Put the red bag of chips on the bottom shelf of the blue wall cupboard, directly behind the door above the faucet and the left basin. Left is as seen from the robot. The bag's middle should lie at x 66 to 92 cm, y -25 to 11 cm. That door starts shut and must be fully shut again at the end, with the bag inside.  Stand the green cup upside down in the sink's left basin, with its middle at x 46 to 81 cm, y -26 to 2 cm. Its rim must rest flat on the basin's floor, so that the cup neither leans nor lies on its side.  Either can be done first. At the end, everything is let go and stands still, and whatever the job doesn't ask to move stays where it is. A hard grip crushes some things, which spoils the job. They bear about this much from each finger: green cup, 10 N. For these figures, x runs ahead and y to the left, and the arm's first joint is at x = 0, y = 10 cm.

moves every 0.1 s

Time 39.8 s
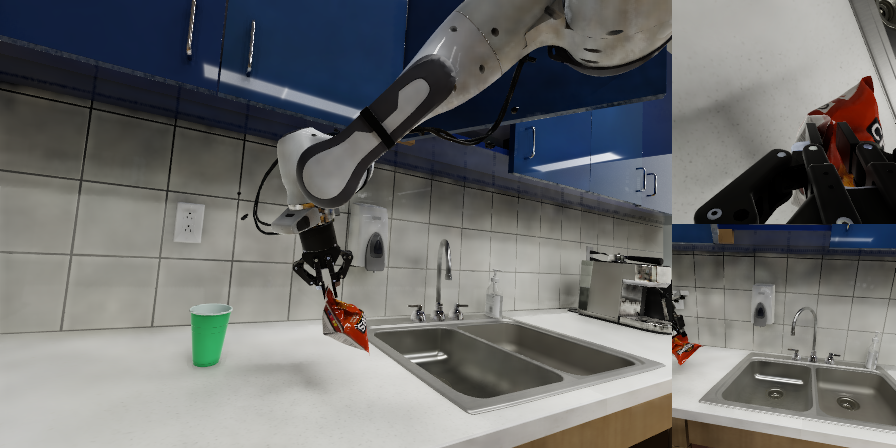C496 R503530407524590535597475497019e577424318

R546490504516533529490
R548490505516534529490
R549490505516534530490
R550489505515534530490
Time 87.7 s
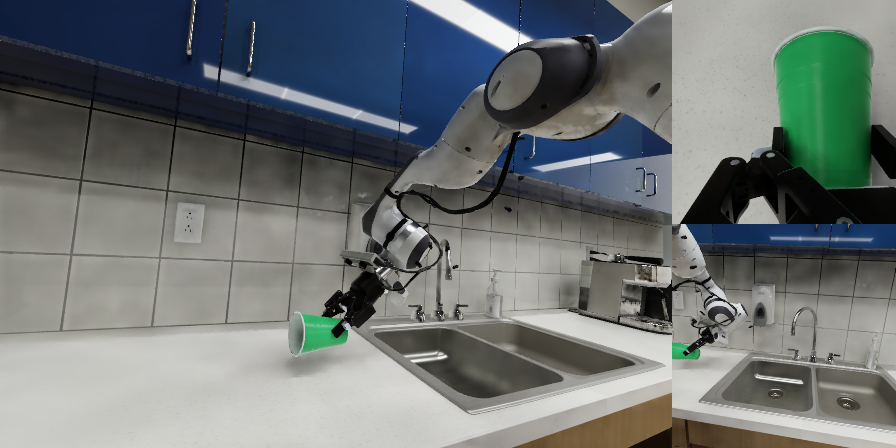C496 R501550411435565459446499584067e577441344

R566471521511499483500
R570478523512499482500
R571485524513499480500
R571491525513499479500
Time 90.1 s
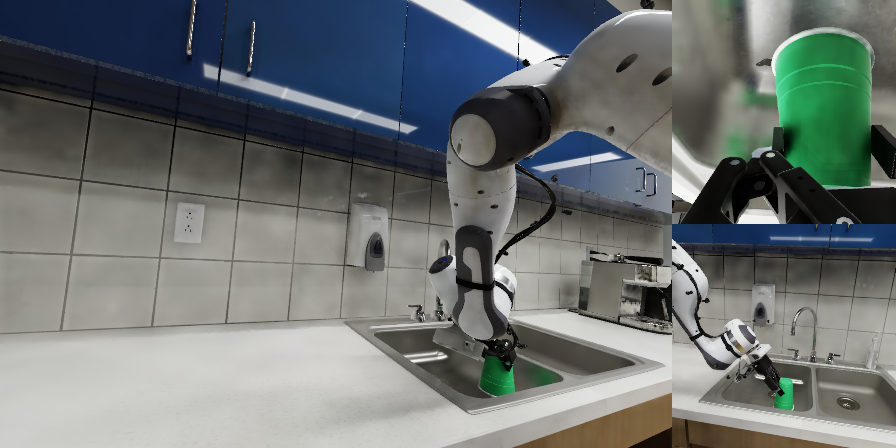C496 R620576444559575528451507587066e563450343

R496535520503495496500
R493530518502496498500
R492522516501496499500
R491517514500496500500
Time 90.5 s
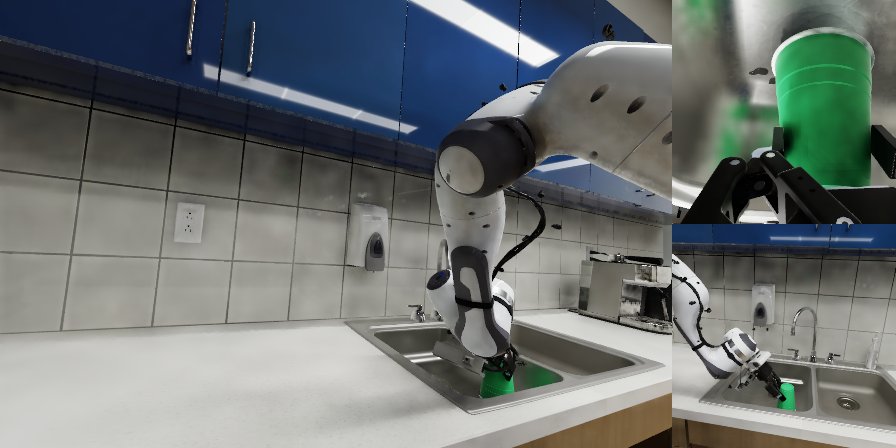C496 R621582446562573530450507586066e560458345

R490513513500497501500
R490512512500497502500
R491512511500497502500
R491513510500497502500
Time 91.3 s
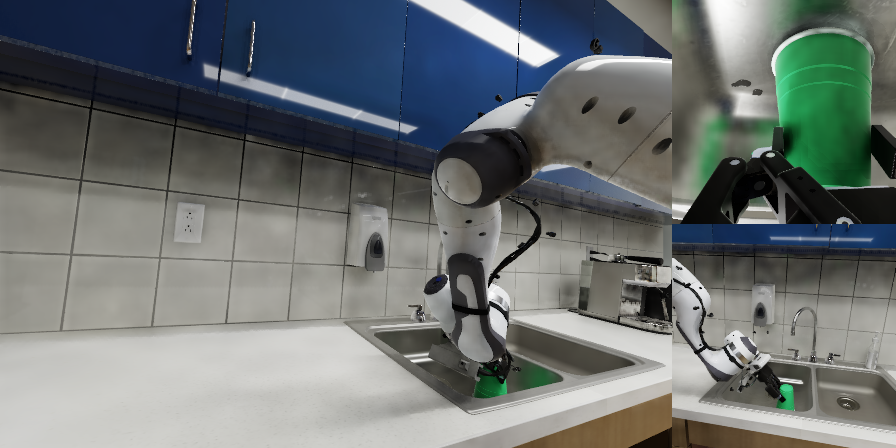C496 R618585449560573532448505585066e560461347

R500499500
R500498499
R499498499
R499498498
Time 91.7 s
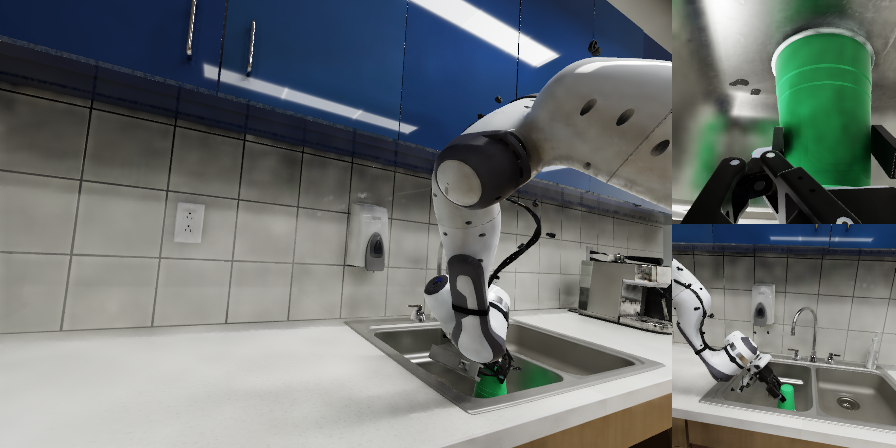C496 R618585449560573532447506585066e560461347

R499498498
R499498498
R499498498
R500498498
R500498498
R500498498500500500521
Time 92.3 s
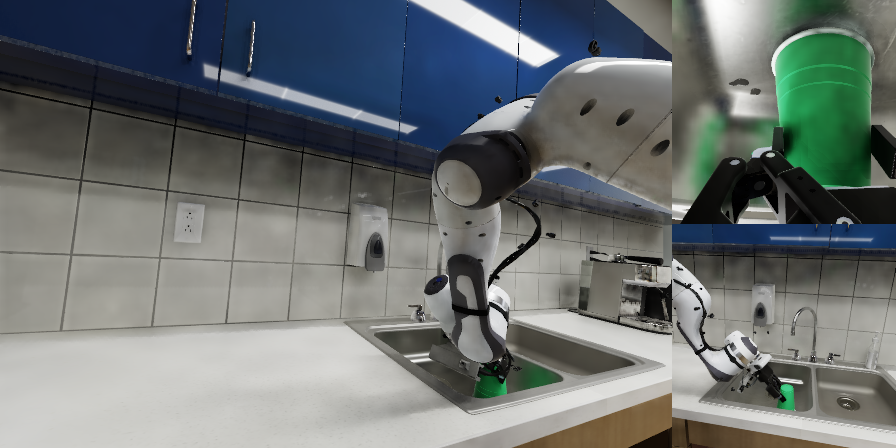C496 R618585449560573532447506585068e560461347

R500498498500500500521
R500498498500500500518
R500499498500500500509
R500499498
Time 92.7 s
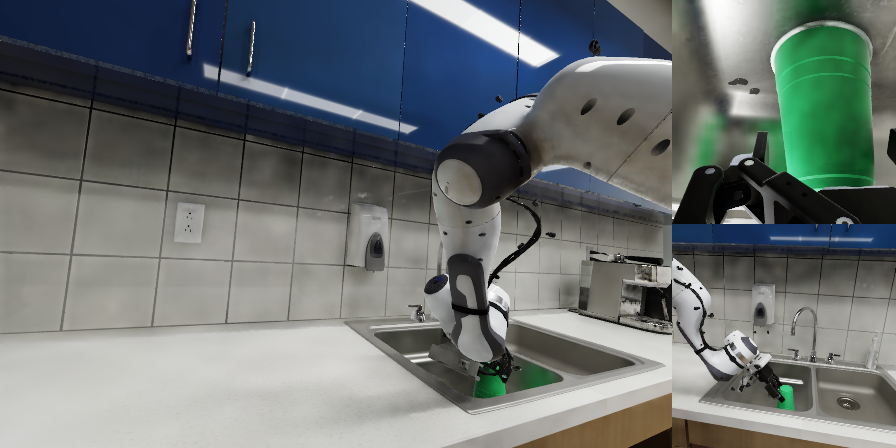C496 R618585449560573532447506585088e560461347

R500499497
R500499497
R500499498
hold
hold
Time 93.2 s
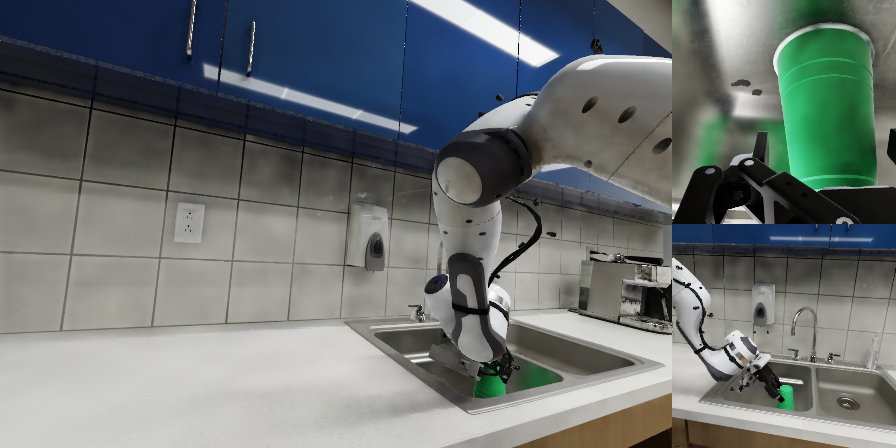C496 R618585449560574532447506585088e560460347

hold
R501485500
R500471500
R498447499
R496430496
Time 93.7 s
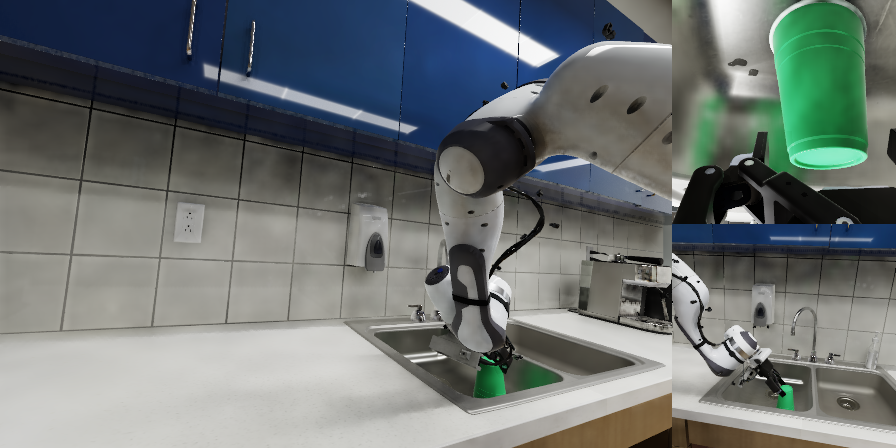C496 R618577450560573534446505584088e560455344

R495422492
R493421488497502500500
R492433487497502500500
R492443487
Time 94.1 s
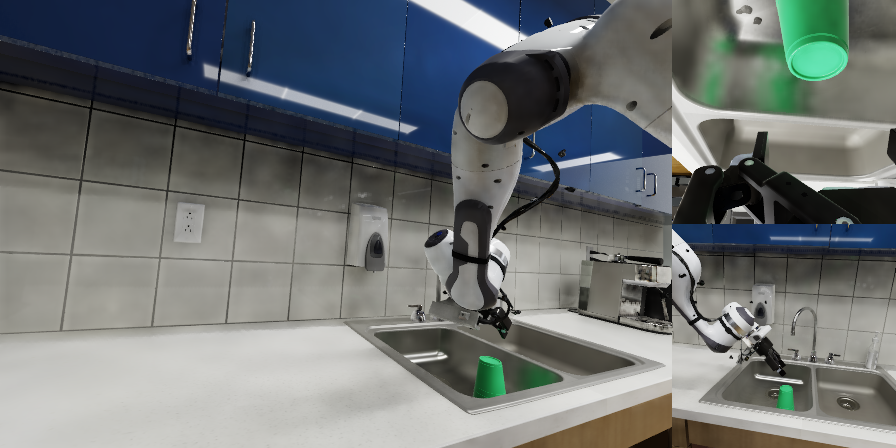C496 R616554450560573533447505585088e564441335

R495464490
R498481493
R501492496
R503495499
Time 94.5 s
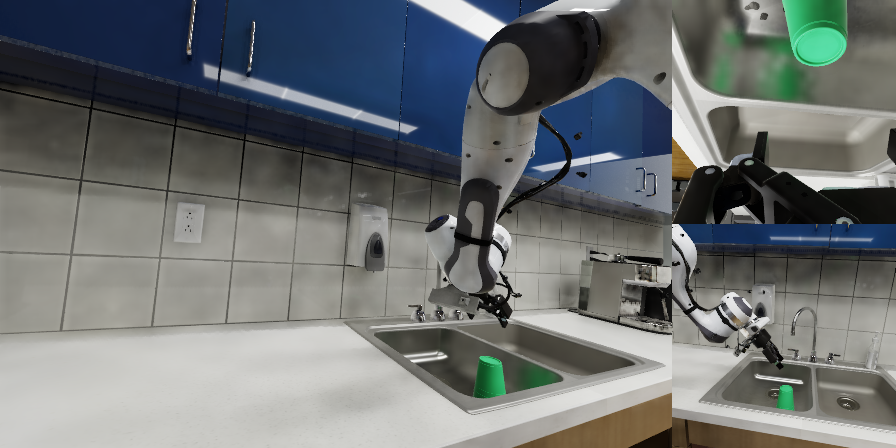C496 R615549447558574532447505585088e568436330

R502495501
R501494502
R501494503
R500494504
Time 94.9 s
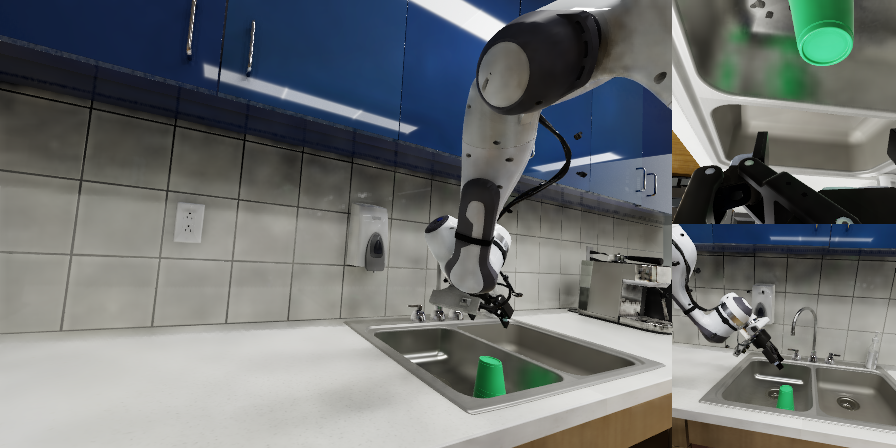C496 R615549447560574531447507584088e568435330

R500495504
R500496503
R500498502
hold
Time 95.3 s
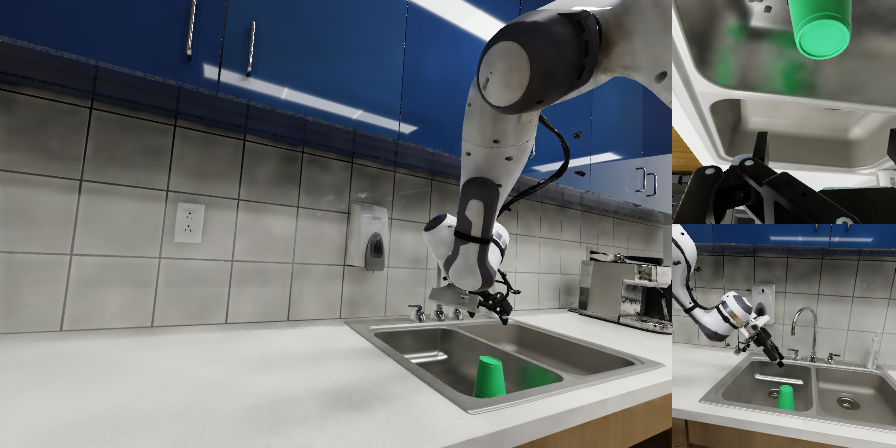C496 R615547447560573532447507585088e568435330

hold
hold
hold
hold
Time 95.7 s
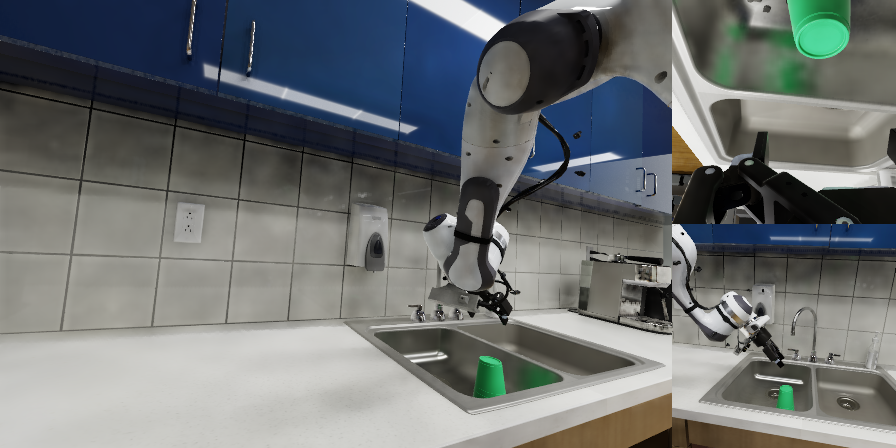C496 R615547447560573532448506585088e568435330

hold
hold
hold
hold
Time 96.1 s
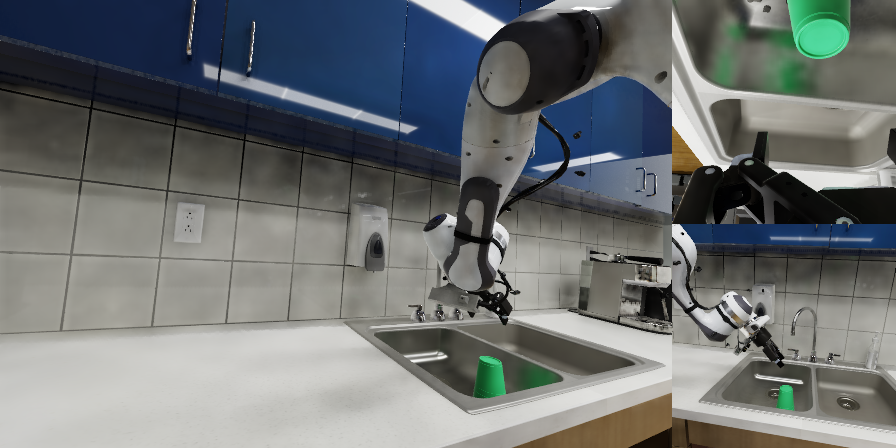C496 R615547447560573532448506585088e568435330

hold
hold
hold
hold
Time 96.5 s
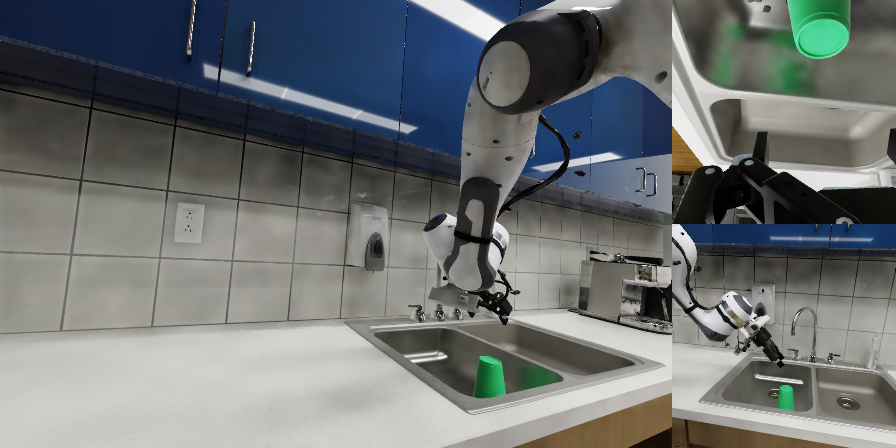C496 R615547447560573532448506585088e568435330

hold
hold
hold
hold
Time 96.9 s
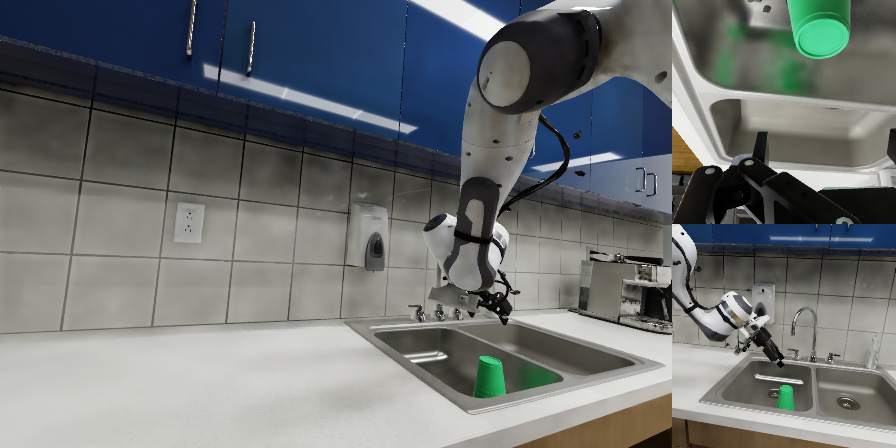C496 R615547447560573532448506585088e568435330

done
